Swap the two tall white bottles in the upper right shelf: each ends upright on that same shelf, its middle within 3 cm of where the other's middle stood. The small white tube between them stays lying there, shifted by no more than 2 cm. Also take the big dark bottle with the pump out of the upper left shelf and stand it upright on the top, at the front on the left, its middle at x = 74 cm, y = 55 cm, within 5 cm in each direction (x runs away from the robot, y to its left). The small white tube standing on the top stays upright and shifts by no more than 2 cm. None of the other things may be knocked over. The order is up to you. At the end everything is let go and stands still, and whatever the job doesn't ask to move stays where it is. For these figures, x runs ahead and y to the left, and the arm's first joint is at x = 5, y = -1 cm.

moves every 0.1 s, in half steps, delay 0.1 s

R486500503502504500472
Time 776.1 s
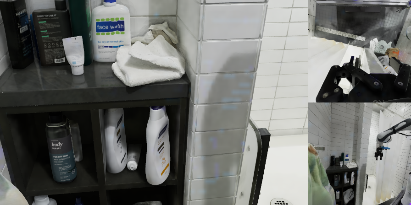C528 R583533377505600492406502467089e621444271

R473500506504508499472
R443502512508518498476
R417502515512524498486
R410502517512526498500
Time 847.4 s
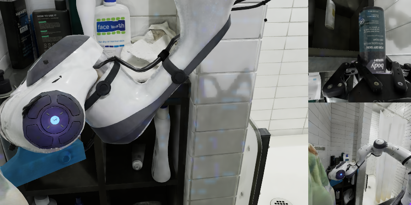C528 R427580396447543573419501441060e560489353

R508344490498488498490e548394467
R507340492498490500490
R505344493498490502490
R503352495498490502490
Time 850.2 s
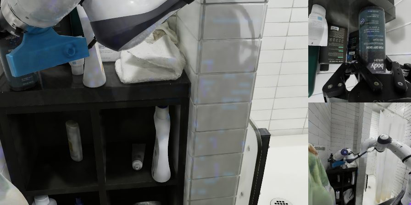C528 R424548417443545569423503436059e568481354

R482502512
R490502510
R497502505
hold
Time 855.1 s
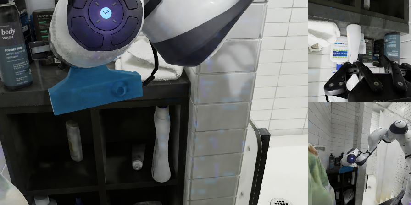C528 R463550401468539587407503464053e580457337

R523484485506516507500
R521486485504516507500
R515486483504514507500
R508486482504510507500
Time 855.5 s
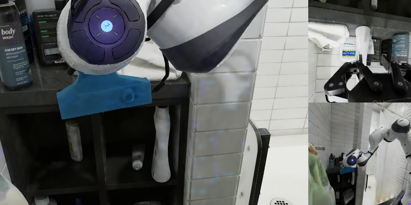C528 R469550400475537589404503472053e580455334

R505486483504508507500
R503488485503508505500
R503488485503508505500
R501488484501508506500
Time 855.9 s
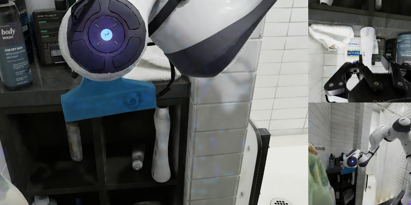C528 R472550400479536591403503476053e580454333

R494486483501506506500
R488486484501504506500
R485486485501502506500
R481486486501500506500
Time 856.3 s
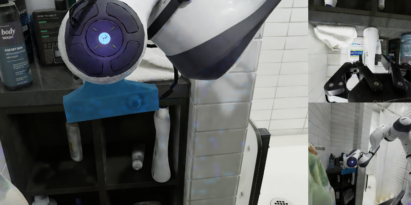C528 R474550400481535592402503478053e580454332

R481488486501500506500
R481488486501500506500
R481488490
R484492493
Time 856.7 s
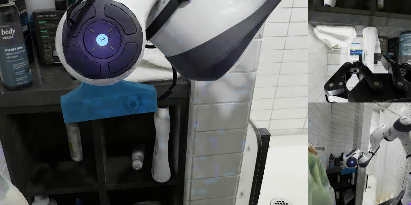C528 R473549398480534592402502478053e580454332

R490494500
R495498503
R497500505
R499504504
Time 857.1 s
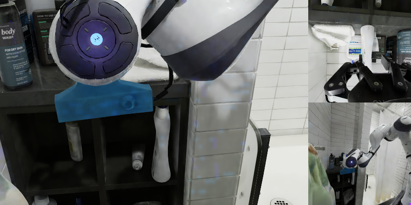C528 R472548398480534592402501478053e580454332

R498504502
R498506502
R498506502
R497506513498502500500
R494506522498504500500
R487508546498508498500
R483510565498512498500
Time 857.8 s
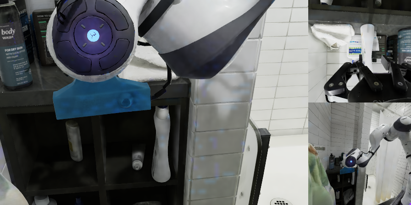C528 R471548400481534592402499480053e579455333

R483512557497510496500
R481516557497506496500
R480516551
R482510543
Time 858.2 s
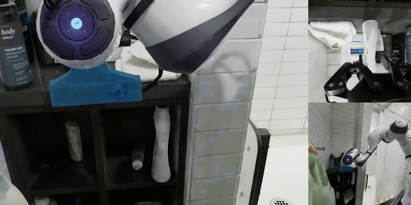C528 R470548408486535593401499485053e578458337

R482508541
R481506535
R480504533503496495500
R479504529504494497500
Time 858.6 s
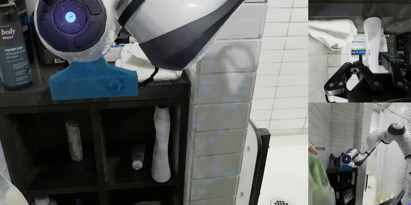C528 R470549413488535593401499487053e577460340

R480504523504494497500
R482504522502494498500
R482504522501494496500
R480504523501492496500
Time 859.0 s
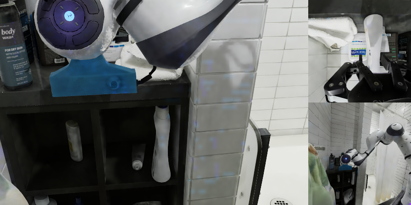C528 R470549416489535593401499488053e577461341

R482504520502492498500
R482506514502492498500
R484506510502492498500
R483506506502492498500
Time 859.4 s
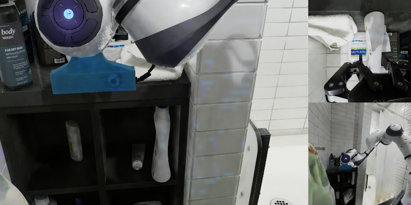C528 R469549418489535593401499488053e577462342

R483504506502492498500
R483504506502492498460
R487504505502494498460
R491502504500496498460
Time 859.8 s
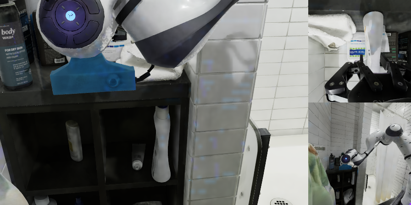C528 R468549418487535593401500486044e576462342

R494502501500498498463
R496500499500498500473
R500498498500500500478
R500498500500500500479
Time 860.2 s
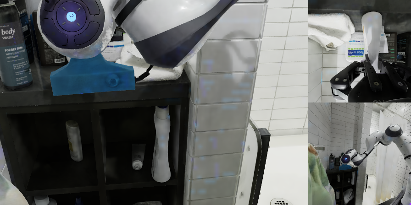C528 R467549419486535593401501485022e576462342

R502498500500500500479
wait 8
R500484500
R500472498
R503458487500498500490
R511448475500496500490
R526454450502490500490
R542466426504486499490
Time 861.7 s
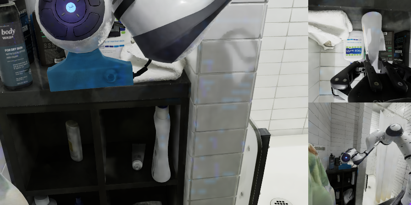C528 R465546417482535592402500481022e577460340

R553480420504486499490
R561490412506486501490
R563494409509486502490
R559492420509486504490
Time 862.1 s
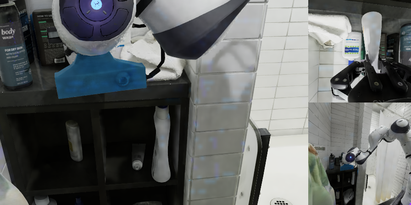C528 R469546405475536590404501473022e581454334

R556512435509488506490
R553532450511490506490
R545556470509494506490
R538574486509498506490
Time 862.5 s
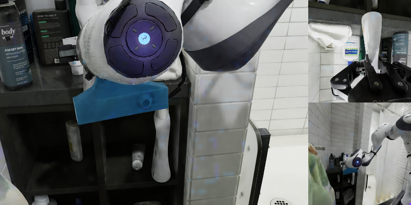C528 R474552396469534589406501466022e582452330

R531582500509502506490
R517564505509504506490
R511568504508504507490
R507572503508502509490
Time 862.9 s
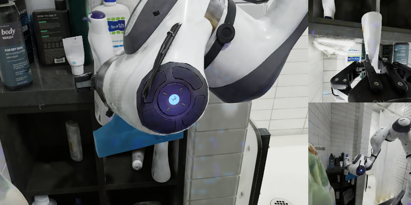C528 R478564396469532589406502466022e580456335

R507578503510502508490
R505564503508502509490
R506570501508502509490
R502570502508502509490
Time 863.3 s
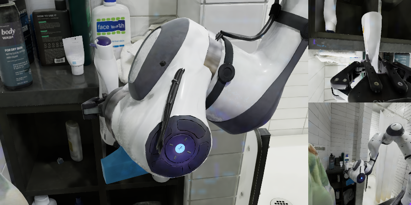C528 R480576396468530590406503466022e575463342

R503578504510502508490
R499562504508504509490
R497566505508504509490
R497570505508504511490
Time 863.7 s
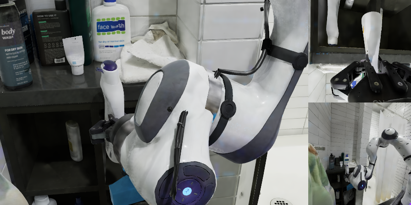C528 R482588396468528591406503466022e570471347

R497578507510502510490e467588548
R497564505508502511490e477580546
R498570509506502509490
R497574515506504511490
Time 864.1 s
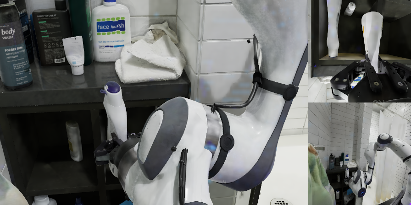C528 R483599396468526591406504465022e566481352

R498564519506504511490
R494564528506504511490e485584536
R488558531506504509490e490580533
R486546532506504509490
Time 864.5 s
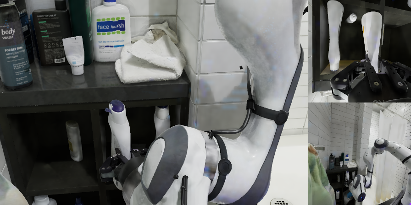C528 R484611399467525591406503466022e564490357

R489538533506504509490
R490528531506504509490
R489522527504502507490
R490516520504502507490
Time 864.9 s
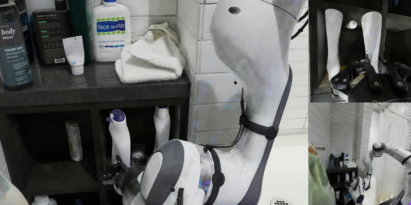C528 R483617404468524592406503466022e563498360

R489512515504502507490
R488508511504502507490
R487508507504500507490
R489508504504500507490
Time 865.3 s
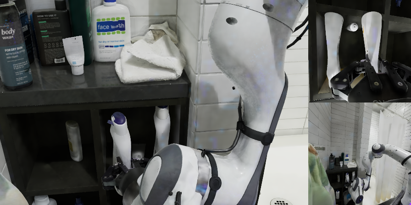C528 R483620406469524592406503467022e563501360

R489510504504500507490
R488508502502500508490
R488502501502500508490
R490498500502500508490
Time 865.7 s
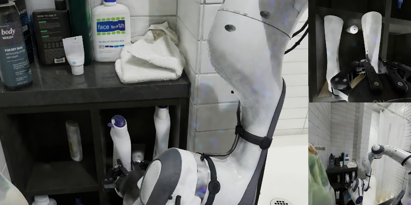C528 R483622406468523592406503467022e563503361

R491498498501500506490
R491498498501500506490
R493498497501500506490
R496498499
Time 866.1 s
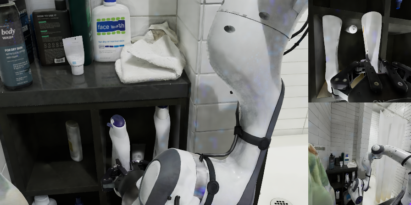C528 R482622406468523592406502466022e563503361

hold
hold
hold
hold
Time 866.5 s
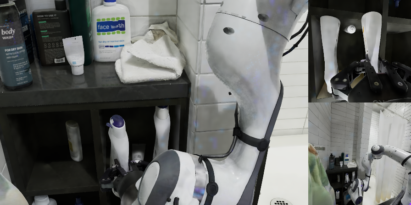C528 R481622406467522592406501467022e562504361

hold
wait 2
R499496506498502498490
R497496513493502497490
R490496522487502495490
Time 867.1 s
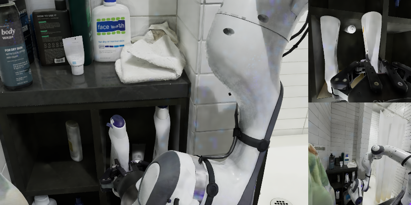C528 R481622407468522592406500467022e563504361

R488496531480500492490
R490494541480500490490
R493496546478500490490
R495496554481498490490
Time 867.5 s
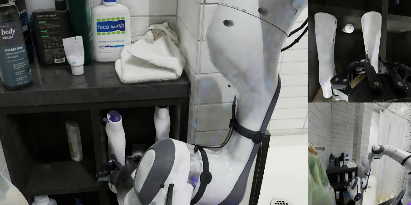C528 R479621411467526591406499466022e564503362

R494496560484496491490
R494496560488496492490
R493496557491494494490e516488507
R493496546492492493490e509488502
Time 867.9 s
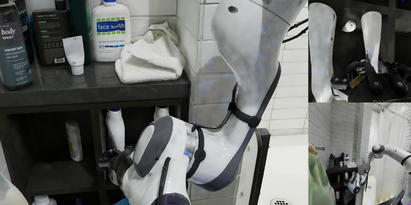C528 R478621421467532589406499466022e567502364

R492496539494492493490
R494496530495494495490
R495496524495494495490
R496496519497494495490
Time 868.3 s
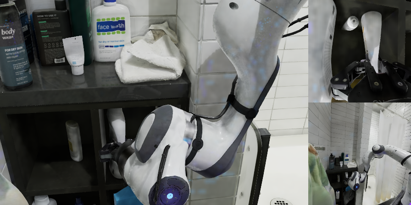C528 R478621426467533589406499465022e568502364

R496496519497494495490
R495496515497494495490
R495500513497496495490e495492495
R495504513497496495490e493496495
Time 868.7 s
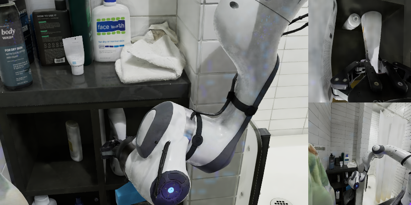C528 R478621429466533588406499465022e568502364

R494504509497496495490
R495504503495496497490
R496504499495496497490
R498504498495496497490
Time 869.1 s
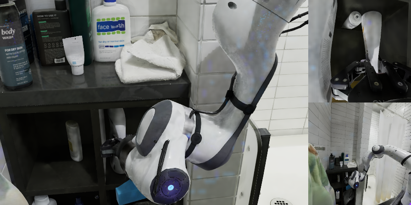C528 R478621431466532588407500464022e567502364

R498504498495496497490
R498504498495496497490
R497504496495498497490
R499504494
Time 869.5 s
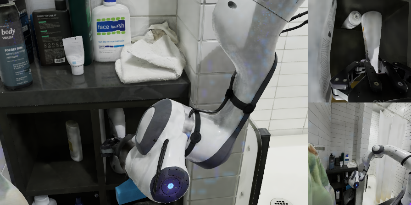C528 R477621431466533588407500464022e567502364

R501504494
R501504494
R503504495
R503504495
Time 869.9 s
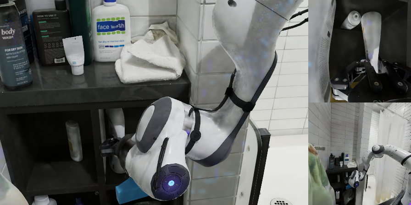C528 R477621431465534587407500463022e567502364

R503504495
R503504495
R504504497
R504504497
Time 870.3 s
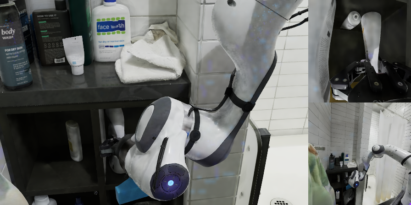C528 R477621431465534587407501463022e567502364

R504504499
R504502499
R504502499
R504502499
R504502499
R504502499500500500514
R504502499500500500513
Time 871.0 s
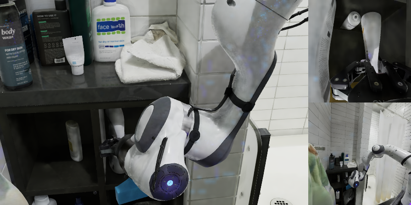C528 R477621430466534587407500463022e567502364

R504502499500500500513
R502498502500500500505
R499492506
R497490507
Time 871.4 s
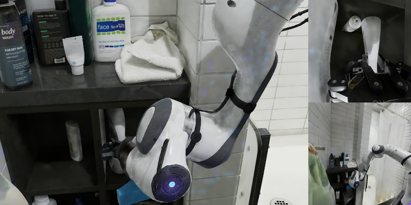C528 R478623429465536587407501463035e567502364

R497490507
R497490507
R497490507
R497492507
R499496504
R504498491
R509500476
